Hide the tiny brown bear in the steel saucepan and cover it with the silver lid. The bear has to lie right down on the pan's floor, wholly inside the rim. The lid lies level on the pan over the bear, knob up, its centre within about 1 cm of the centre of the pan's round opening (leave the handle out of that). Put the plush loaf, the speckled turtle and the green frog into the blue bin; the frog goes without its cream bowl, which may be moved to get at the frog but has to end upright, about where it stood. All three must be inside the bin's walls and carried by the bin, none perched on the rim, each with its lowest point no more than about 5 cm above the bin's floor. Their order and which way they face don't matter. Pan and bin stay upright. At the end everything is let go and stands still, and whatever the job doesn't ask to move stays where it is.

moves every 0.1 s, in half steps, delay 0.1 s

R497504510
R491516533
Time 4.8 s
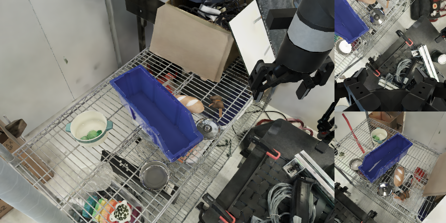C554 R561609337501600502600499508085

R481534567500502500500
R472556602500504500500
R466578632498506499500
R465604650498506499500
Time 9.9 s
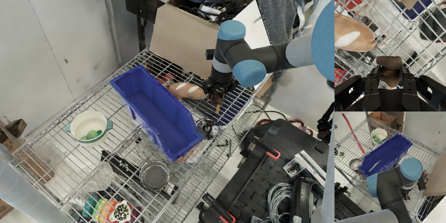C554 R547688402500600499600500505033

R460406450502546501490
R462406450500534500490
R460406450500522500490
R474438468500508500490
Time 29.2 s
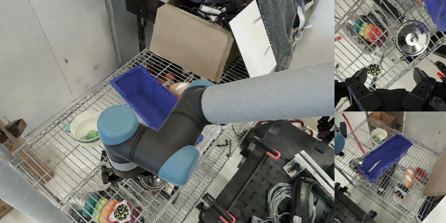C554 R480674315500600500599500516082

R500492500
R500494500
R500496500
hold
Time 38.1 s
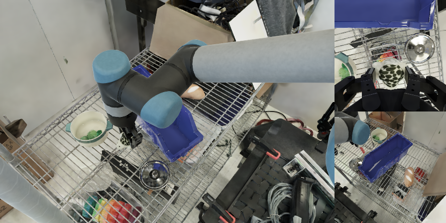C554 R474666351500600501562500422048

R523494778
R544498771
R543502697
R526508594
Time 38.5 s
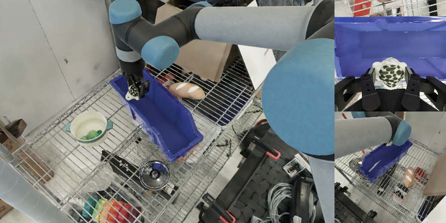C554 R479664398500600501562501422048

R508510523
R502512499
R501510498
R501510498
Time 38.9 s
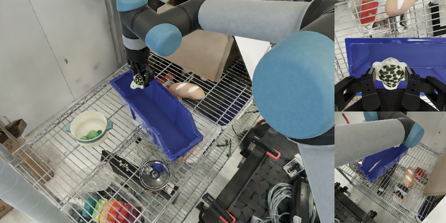C554 R480664400500600501562501422048

R501508498
R500504500
hold
hold
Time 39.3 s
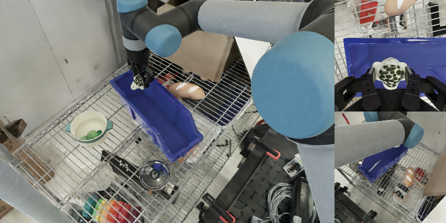C554 R480665400500600500562500422048

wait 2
R497546503
R493642504
R496726501
R500710492
R502614492
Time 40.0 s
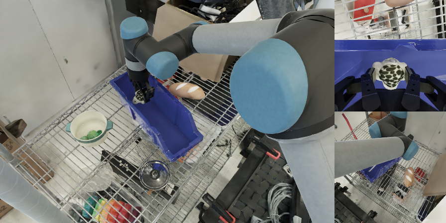C554 R480696401500600500562500422048

R501532496
hold
hold
hold
R501500498499500502522
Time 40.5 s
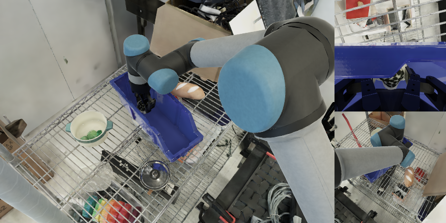C554 R480700400500600500562500422048

R501500498499500502522
R500498500500500500522
R499494502500500500513
R499482502
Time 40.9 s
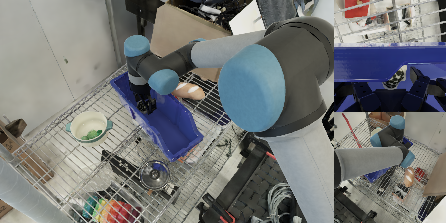C554 R480700400500600500562500422070

R498470499
R498428501
R499396502
R499370504500500500485
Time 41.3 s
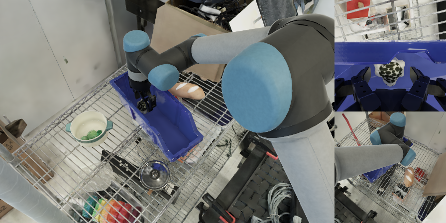C554 R480694400500600499562499422070

R497368503502500501485
R484378491495498495486
R468388479490494491500
R444402462478490482500
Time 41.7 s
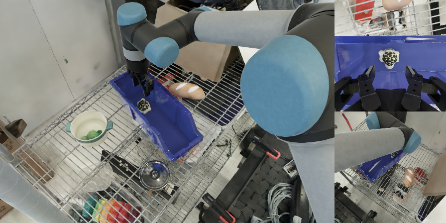C554 R479672399502600497563497422055

R431414450473486476500
R448452463480490482500
R478482483492494492500
hold
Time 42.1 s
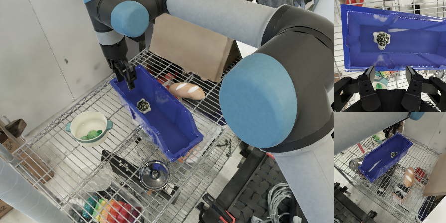C554 R469659392514598485566479428054

hold
hold
hold
R481512493
R439538473496500499500
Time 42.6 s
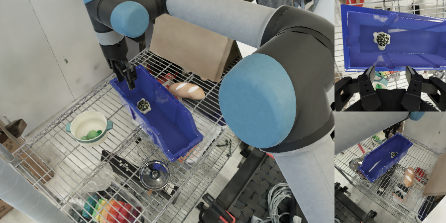C554 R469659392515598485566479428054

R387574442493498496500
R354604412491496493500
R352618391492496492500
R377610389492496492500
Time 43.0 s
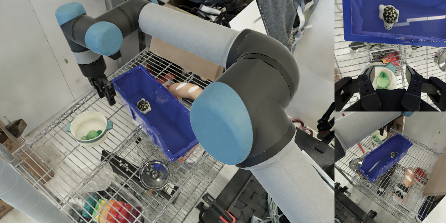C554 R449672381517597482567475430054

R420578416495498495500
R464538457
R491510487
hold
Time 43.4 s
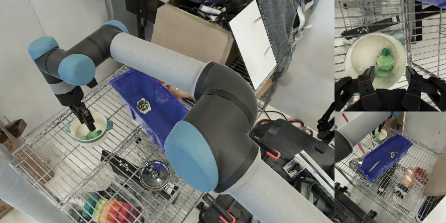C554 R436685368521596480567471432054

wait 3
R502506499498512499500
R505510497496522499500
R505512495496530499500
R505504497498530499500
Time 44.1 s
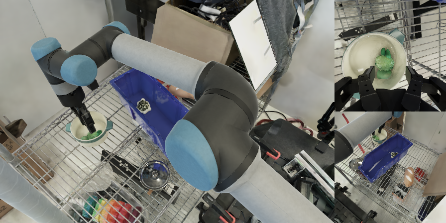C554 R437687367519595475559469426054

R504510501500520500500
R501516502500510500500
R499522504
R501526502
